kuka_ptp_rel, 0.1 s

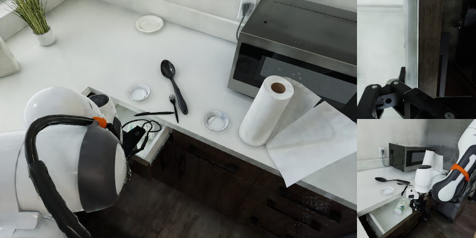R joints 27 21 10 -134 -7 153 -53, 397 314 -82, -3 0 -100, -100 -8 3, 88. Camera 149 -121 799, 50 31 -81, 53 -85 0

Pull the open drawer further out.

PTP_REL {A1 0.71, A2 -1.15, A3 0.12, A4 -1.88, A5 -0.31, A6 0.77, A7 1.24}
